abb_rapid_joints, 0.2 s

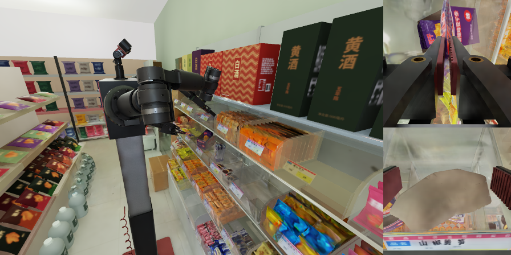R joints 1 96 31 -71 26 104 85, 524 76 395, 77 -1 -64, -1 -100 -1, 86. L joints 70 84 -5 -114 45 120 -13, 355 251 203, 88 12 -45, -45 -6 -89, 4. Camera -44 -915 700, 35 87 -34, 93 -38 0
T_ROB_R: MoveAbsJ [0.9,95.5,30.8,-71.0,26.2,103.5,85.2], vmax, fine, tool0;
T_ROB_R: g_MoveTo 85.6;
T_ROB_L: MoveAbsJ [69.5,83.6,-5.2,-113.9,45.2,119.5,-12.7], vmax, fine, tool0;
T_ROB_L: g_MoveTo 4.5;

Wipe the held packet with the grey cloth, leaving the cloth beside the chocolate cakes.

T_ROB_L: g_MoveTo 0.0;
